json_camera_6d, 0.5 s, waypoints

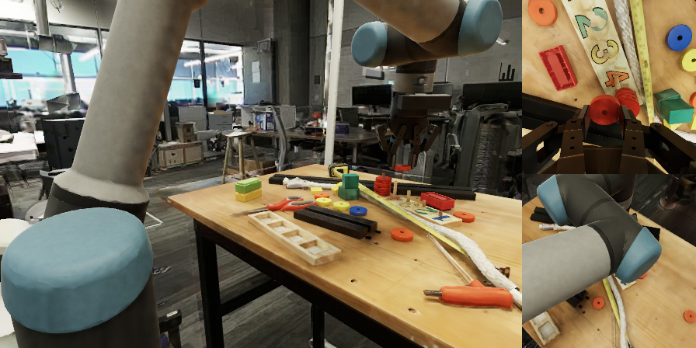R 324 -30 719, 2 93 36, -100 -1 8, 33. Camera 244, -3 -97 -23
{"arm": {"position": [0.324, -0.030, 0.719], "rotation": [-0.077, 0.356, -0.931, -0.997, -0.009, 0.079], "gripper": 0.033}}

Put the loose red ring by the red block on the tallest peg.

{"arm": {"position": [0.292, -0.036, 0.738], "rotation": [0.324, 0.379, -0.867, -0.945, 0.103, -0.309], "gripper": 0.022}}
